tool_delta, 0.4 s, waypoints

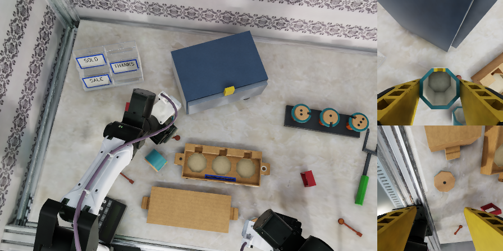R 222 829 -102, -2 100 3, 30 -2 95, 81. L -74 870 234, 35 86 37, 72 0 -69, 58. Camera 946, 0 97 24, 100 0 0

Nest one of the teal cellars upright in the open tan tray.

R485492503502496500501 L519553464513503472459
